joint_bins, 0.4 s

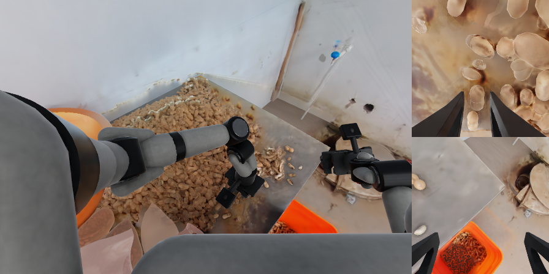R joints 27 31 24 -136 14 60 -12, 472 -367 88, 72 -12 -69, 1 -98 18, 89. L joints -39 9 -65 -79 -84 -69 -54, 387 -52 15, 0 0 -100, 67 74 0, 26. Torso joints 661. Base. Camera 64 58 616, 69 0 -72, 0 -100 -1

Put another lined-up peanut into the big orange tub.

128 128 128 128 128 128 128 253 129 127 128 130 124 130 130 48 128 128 128 128
